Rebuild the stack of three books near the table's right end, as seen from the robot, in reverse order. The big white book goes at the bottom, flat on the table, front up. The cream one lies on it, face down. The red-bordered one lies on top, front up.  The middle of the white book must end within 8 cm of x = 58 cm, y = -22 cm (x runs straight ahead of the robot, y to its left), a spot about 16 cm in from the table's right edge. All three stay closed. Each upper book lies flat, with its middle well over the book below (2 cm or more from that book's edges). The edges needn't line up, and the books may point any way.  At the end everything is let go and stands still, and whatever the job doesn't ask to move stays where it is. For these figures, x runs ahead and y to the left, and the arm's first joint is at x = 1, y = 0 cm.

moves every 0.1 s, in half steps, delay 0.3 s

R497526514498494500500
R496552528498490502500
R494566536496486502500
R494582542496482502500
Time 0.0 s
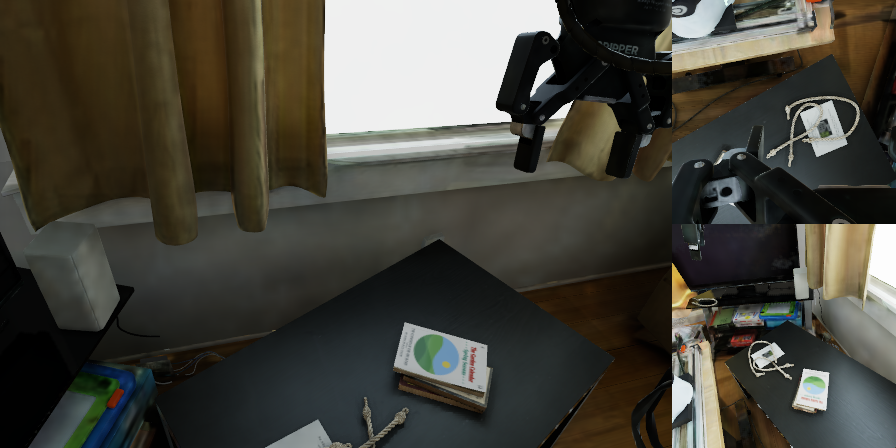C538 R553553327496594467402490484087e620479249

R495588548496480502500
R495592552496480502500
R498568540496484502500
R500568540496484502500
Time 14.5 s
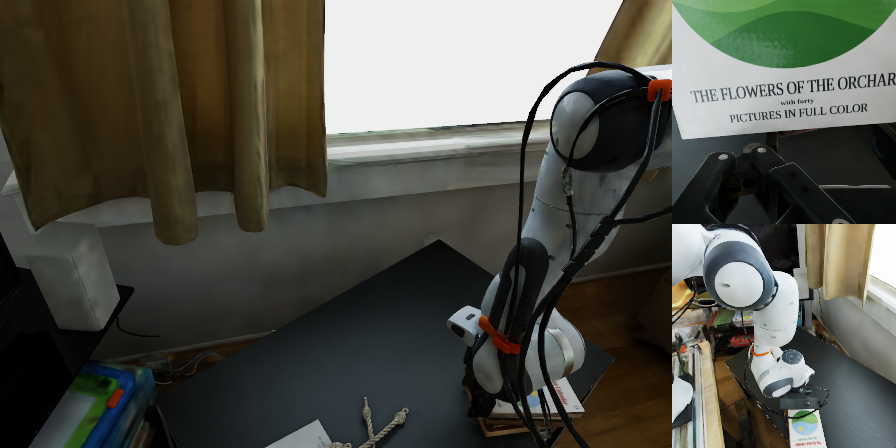C538 R585718378500600499492499400069e590550359

R481498483500500498486
R497500476500500500495
R513498477
R523498481500498500500
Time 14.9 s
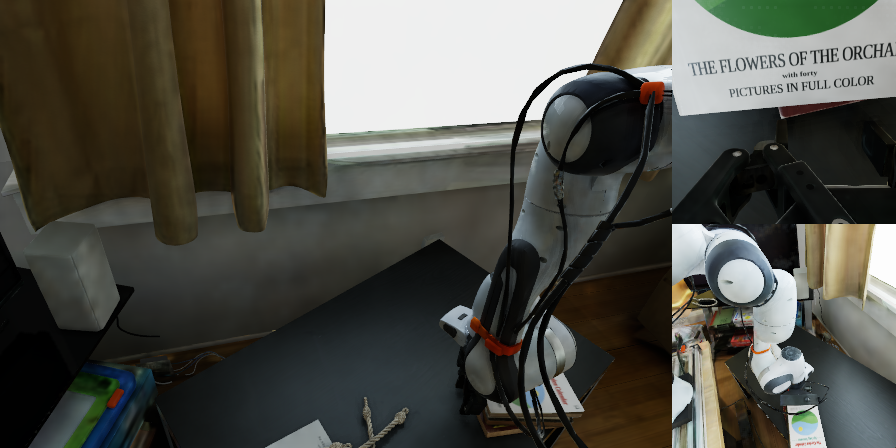C538 R580718378500600500492500400051e587550358

R536494490
R544492498
R552492501
R558490501502494504500
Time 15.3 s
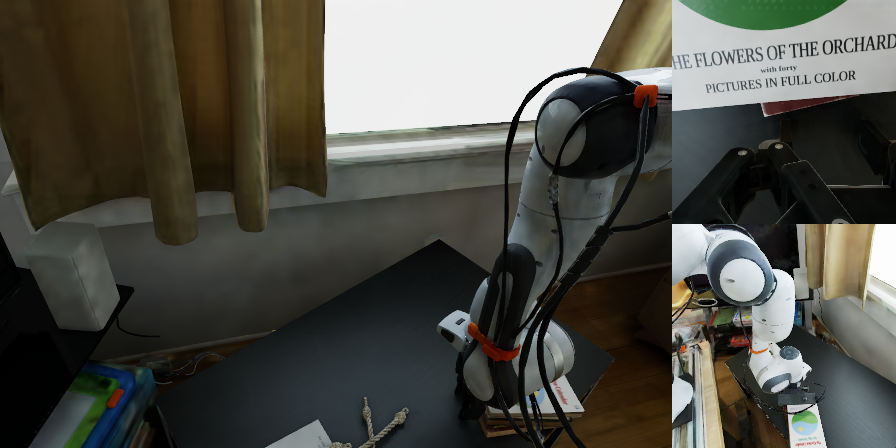C538 R581719375501600498492499400051e586551358

R560490499502494504500
R556490499502494504500
R544488496504494504500
R532486496504494504500
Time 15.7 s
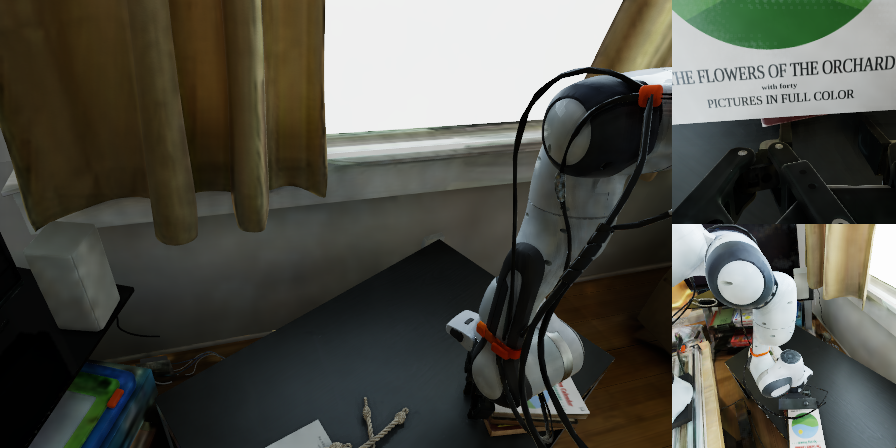C538 R587719376502600498492499400051e590551359

R516472501502494504500
R506460508502494502500
R507458518502494502500
R511458521502494502500
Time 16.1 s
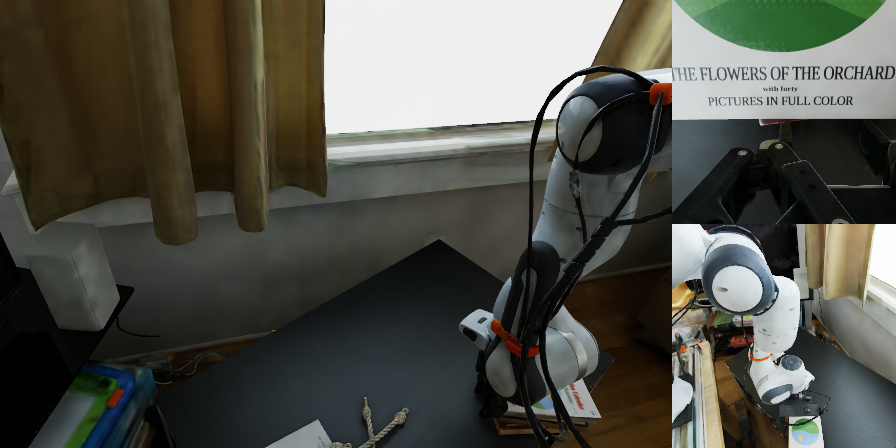C538 R592719376501600499491499400051e593550360

R531466512500494502500
R550476499498494502500
R564482490496494502500
R569484486496494502500
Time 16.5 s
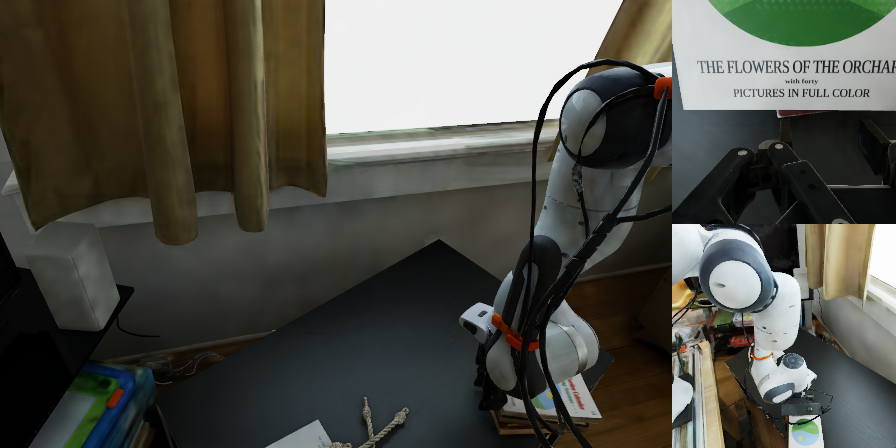C538 R592716380501600501491501400051e595549360

R559484487498494502500
R549484487498494502500
R526470501498494502500
R507454514498494502500
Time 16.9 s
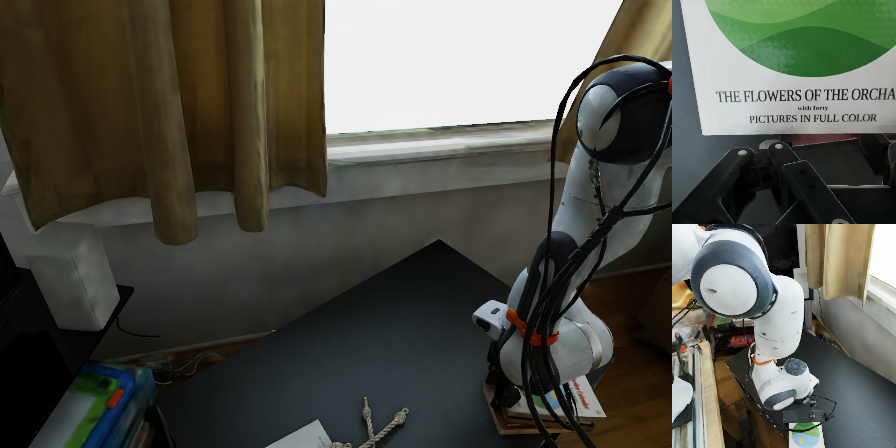C538 R600716381501600500491500400051e600548361

R505454514498494502500
R508460508498494502500
R520468497498494502500
R533478486498494502500
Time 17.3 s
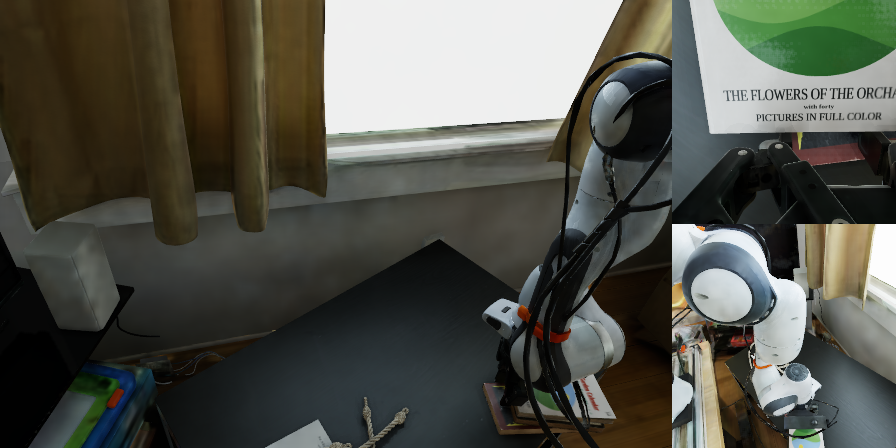C538 R603714383501600501491501400051e603547361

R539482484498494502500
R543482484498494502500
R535474484498494502500
R527468486498494502500
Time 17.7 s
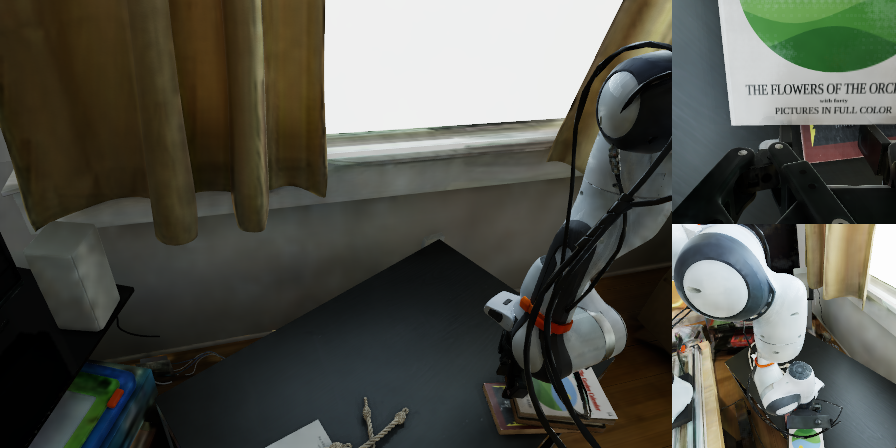C538 R604713384501600501491501400051e605545361

R521444487498494502500
R517420487498492502500
R513424487498492502500
R511438485498494502500
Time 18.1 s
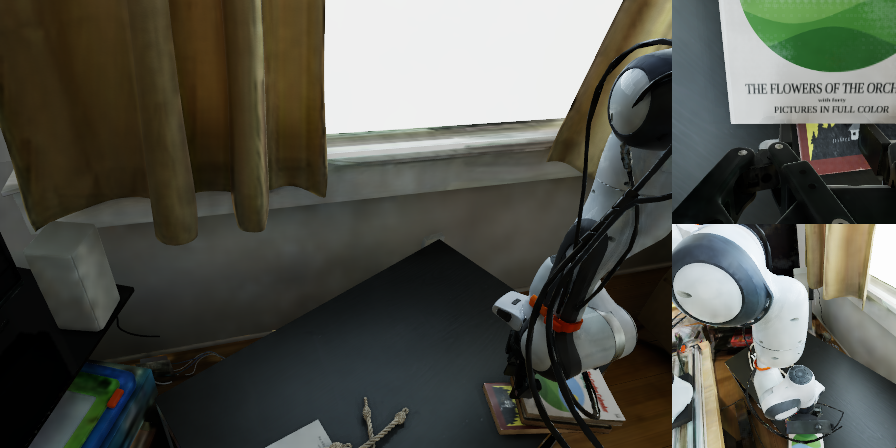C538 R608712383501600501491501400051e608543361

R509456483498494502500
R505470482498494502500
R505478484498494502500
R505480486498492502500
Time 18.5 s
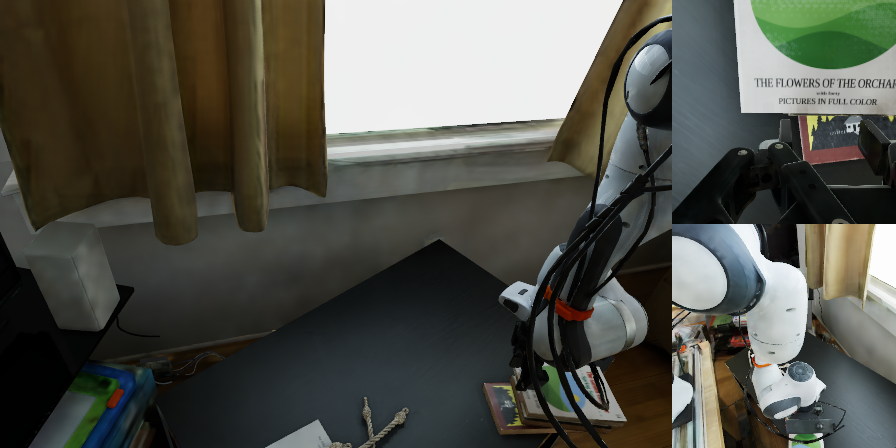C538 R609705384501600501491501400051e609538360

R506480492498494500500
R504484496
R502490498
R498496500
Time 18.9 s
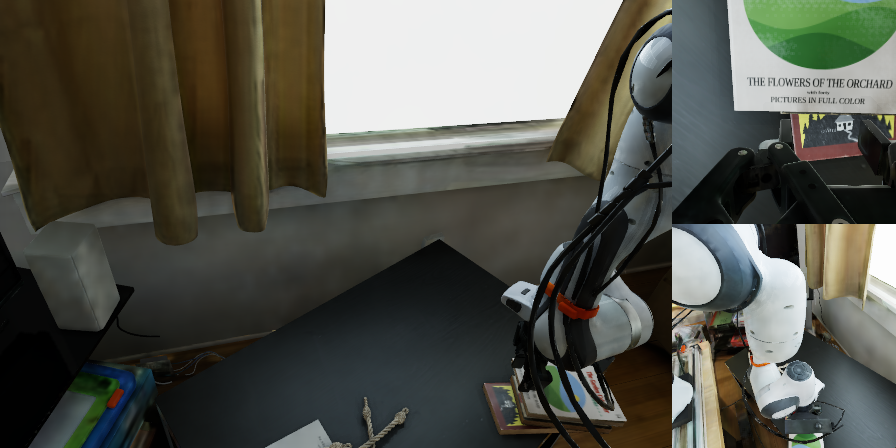C538 R610704382500600500493500400051e610536359

hold
R498504500
R498504500
R498504502
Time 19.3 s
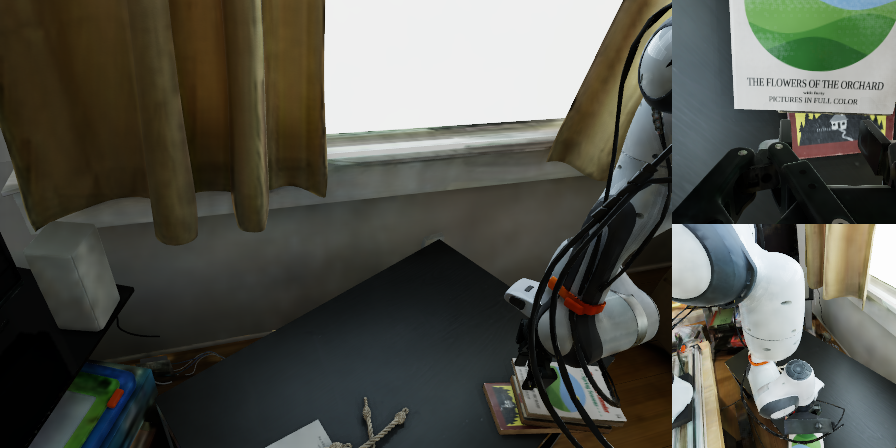C538 R610702382500600500494500400051e610534359

R498504502
R498504502
R498504502
R498504502
R498504502
R498504502
R498504502
R500504502
R500504502
R500504502
R500504502
R492516506
R486526509500504500500
R480532509
R484534507
R488532505
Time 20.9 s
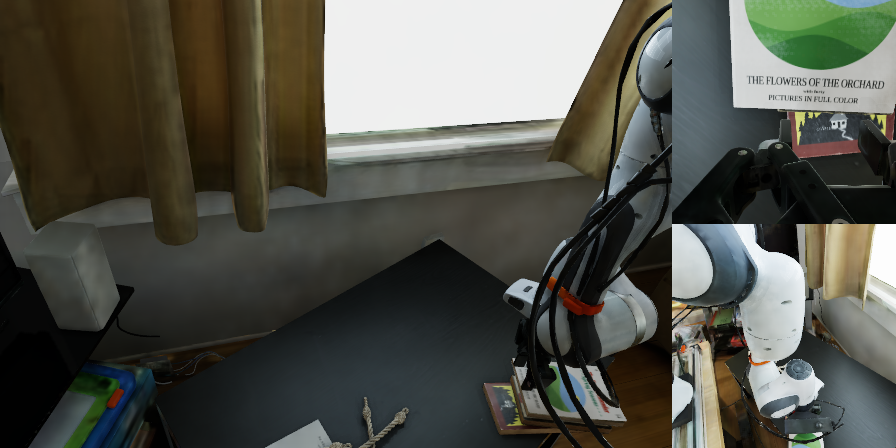C538 R609703382500600500495500400051e610535359

R494530504
R498526504
R498522504
R498520504
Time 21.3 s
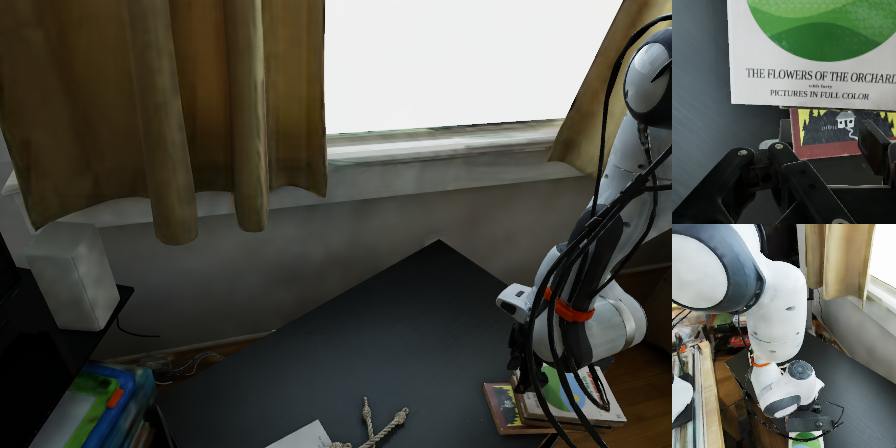C538 R607707382500600499495499400051e609539360

R500520504
R498514504
R498510504
R498504504
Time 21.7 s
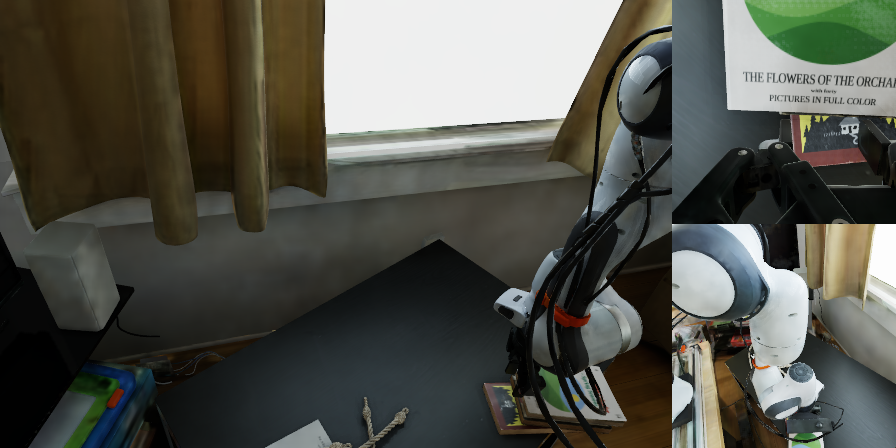C538 R608710383501600499495499400051e609541360

R498502504
hold
hold
hold
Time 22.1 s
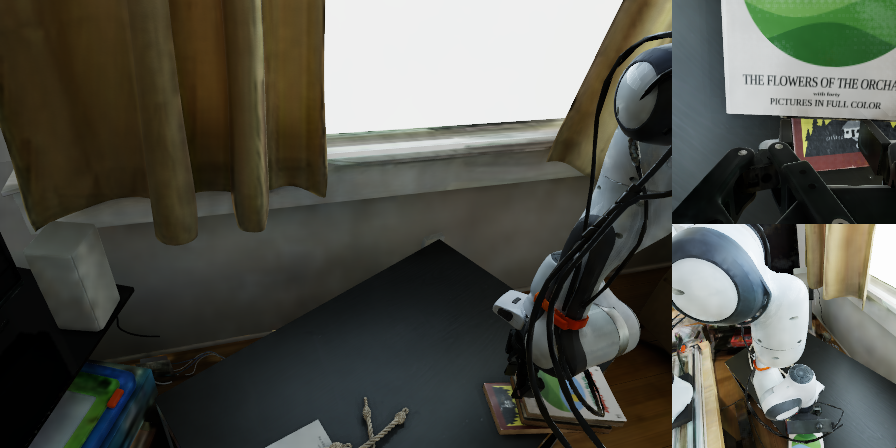C538 R608711383501600499495499400051e609543361

hold
hold
hold
hold
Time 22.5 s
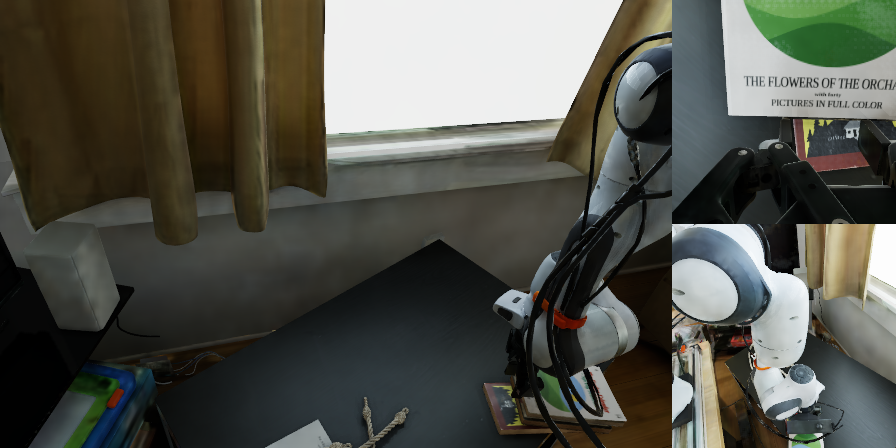C538 R608711383501600499493499400051e609543361

hold
R506498502
R512496501
R520496501
R528496500
R530496500
R530496500
R524496499
R520496499
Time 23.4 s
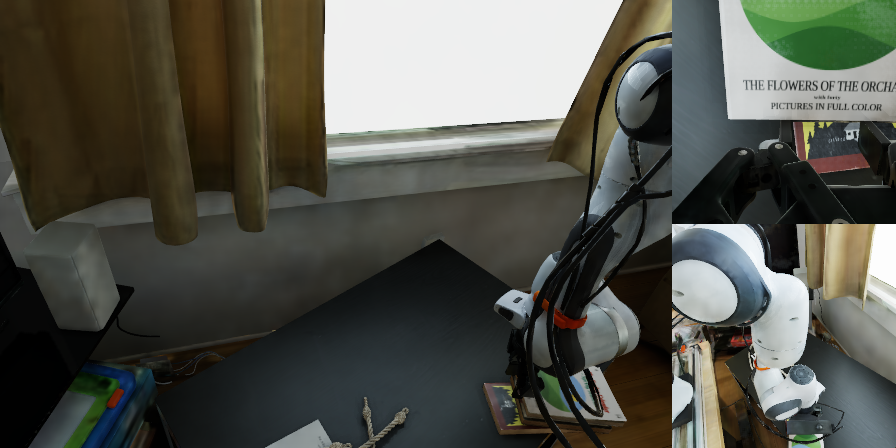C538 R608711383501600499492499400051e609543361

R514484499
R512472499502494502500
R514450499502494502500
R518428497500494502500
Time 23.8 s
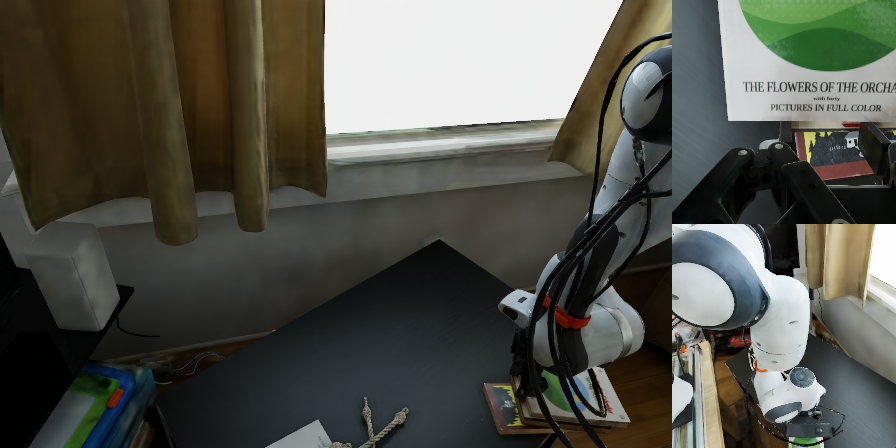C538 R610711383501600499490499400051e611543361

R518432493500494500500
R515442487498492500500
R511458483498492500500
R509472481496492500500
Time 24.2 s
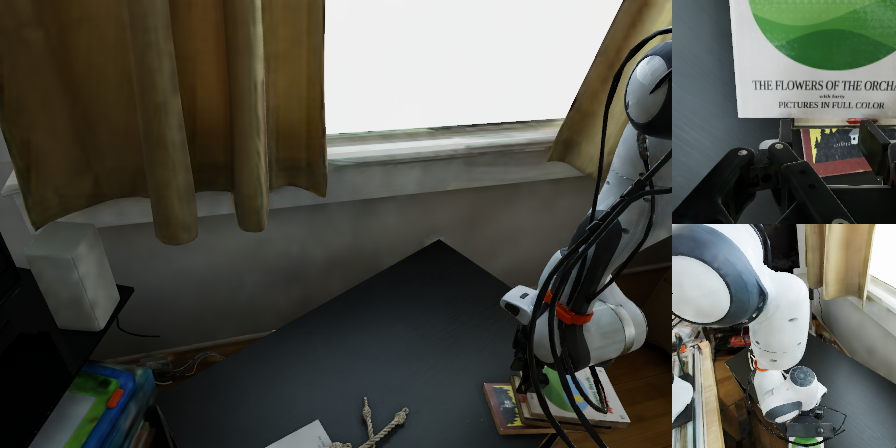C538 R611707385500600501489501401051e611540360

R511478481496492500500
R511480483496492500500
R511482487498494500500
R510484491
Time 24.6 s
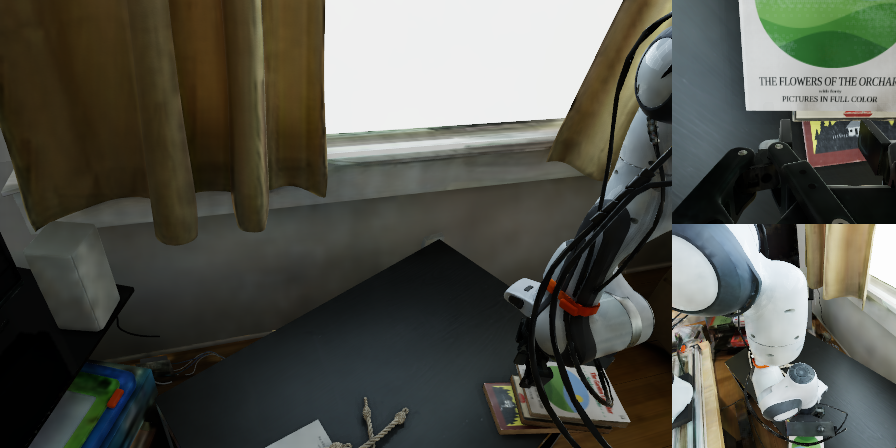C538 R611704385500600501490501401051e612536359

R506490496
R502496498
hold
R498504500
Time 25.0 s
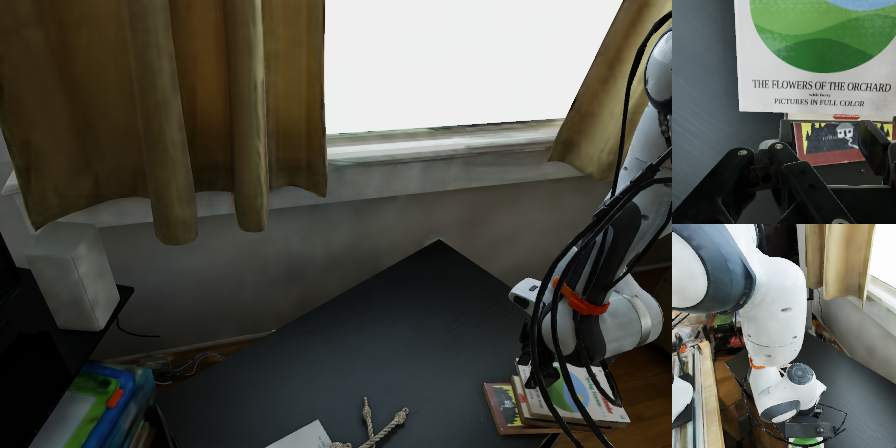C538 R612702383500600500492500400051e613534359

R498504502
R498504502
R498504502
R498504502
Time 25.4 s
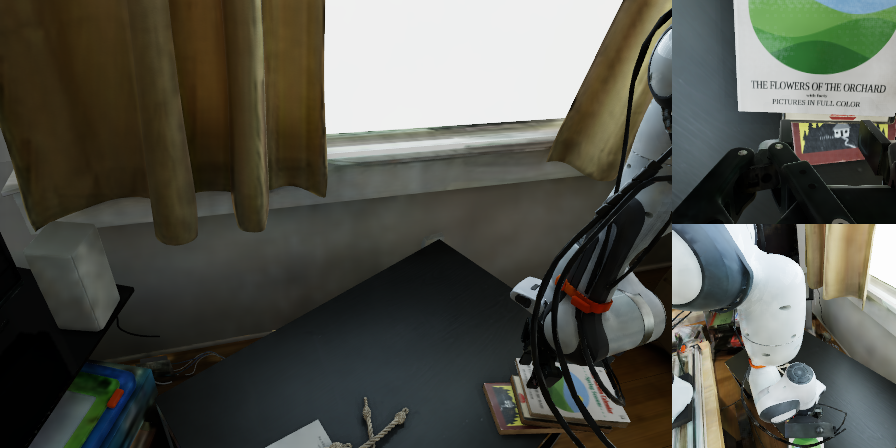C538 R612701383500600500493500400051e612533359

R498504502
R498504502
R498504502
R498504502
R498504502
R498504502
R500504502
R500504502
R500504502
R500504502
R503500488493502484500
R507496474484504471500
R510486469480508457500
R508476471479510451500
R517460481481512449500
R529448486483516449500
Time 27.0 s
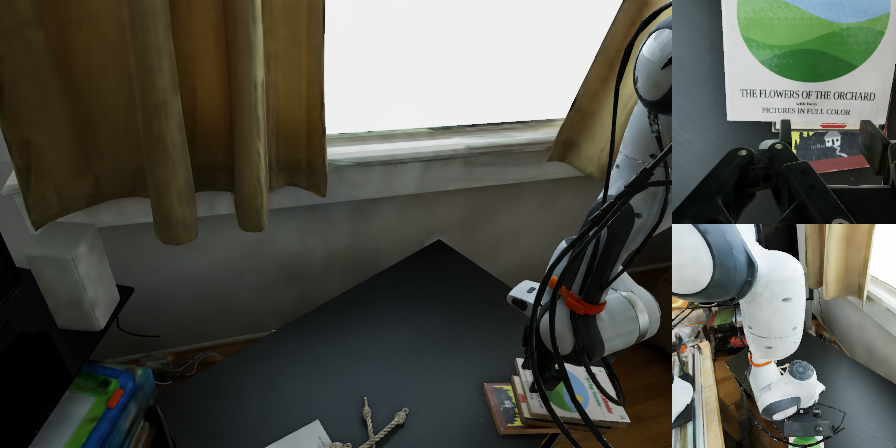C538 R614703379510599493492494401051e603533358

R548436497485522453500
R560428505487528455500
R577420516490534459500
R586414525492540462500
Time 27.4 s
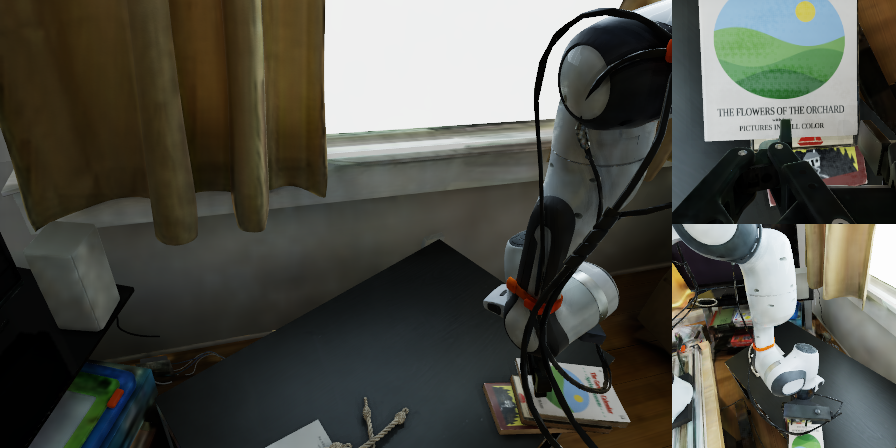C538 R616699376532593483486487402051e584532355

R596410539496546470500
R601408547499552476500
R595420545501552488500
R584436541502552498500
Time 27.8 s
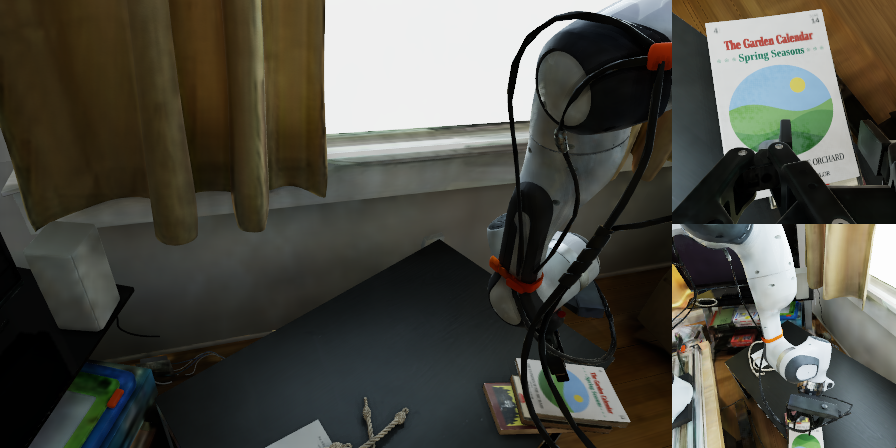C538 R629687380550581471466487407051e578529352

R568452532504546504500
R564462531505546512500
R562468531505548516500
R558476527505552524500
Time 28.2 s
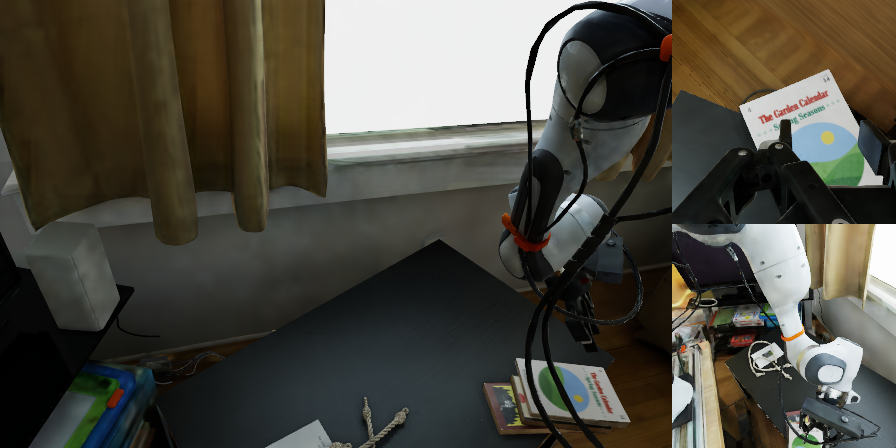C538 R643676388548578460445491417051e585527353

R553486525504552530500
R543498520504550536500
R537508516504548540500
R529520510504546542500
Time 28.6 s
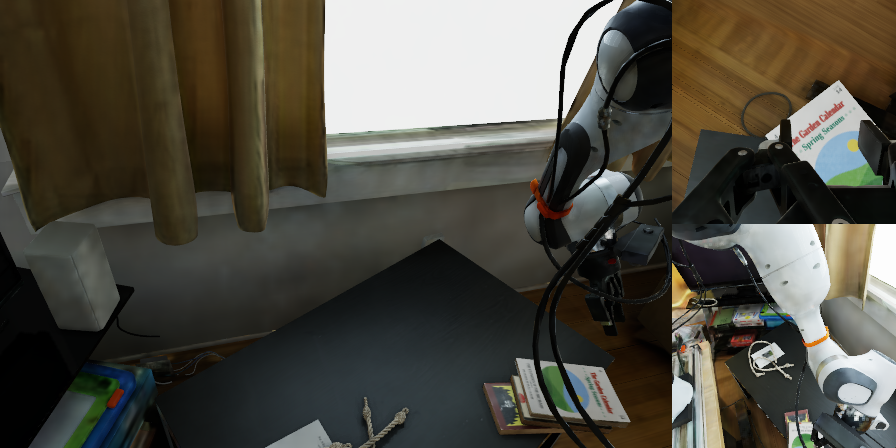C538 R654672392534581452427490433051e598526356

R522532507504546542500
R516544501504544542500
R512554497504542542500
R508562494502540544500
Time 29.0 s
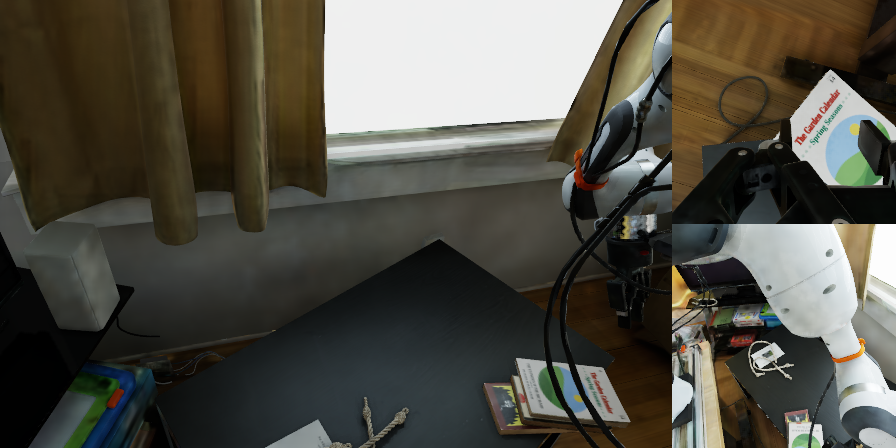C538 R660672393511585448416480450051e613527357

R505566490503540546500
R503572486503538546500
R501576484503538546500
R497580480503538548500
